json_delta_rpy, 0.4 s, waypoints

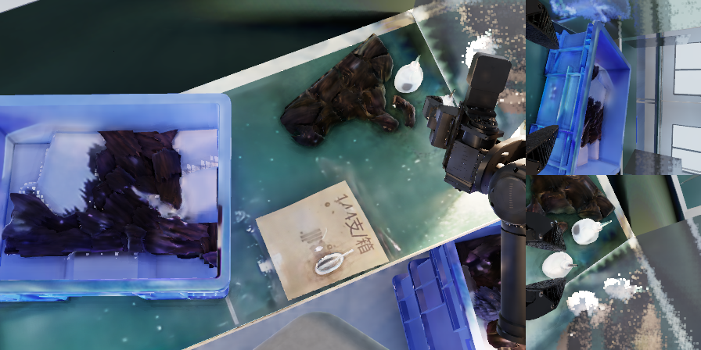R 453 -469 94, 56 -38 -74, -57 -82 -1, 34. L 259 232 190, 95 -12 -29, -12 -99 3, 92. Camera 134 2 1101, 30 -12 -95, -38 -93 0

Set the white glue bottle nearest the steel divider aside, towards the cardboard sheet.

{"right": {"position": {"x": 10.4, "y": -6.4, "z": -22.0}, "rotation": {"roll": 0.0, "pitch": 0.6, "yaw": 0.4}, "grip": 0.06}}
